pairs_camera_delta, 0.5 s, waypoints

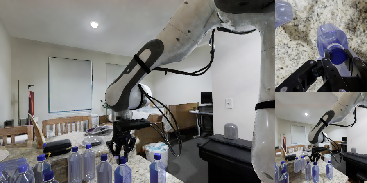R -65 288 563, 1 100 -3, -81 0 -59, 30. Camera 448, -2 -100 1

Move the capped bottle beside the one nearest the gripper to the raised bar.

position x=+3 y=-22 z=-5 rotation rx=+1.0 ry=+0.0 rz=-0.5 grip=-30
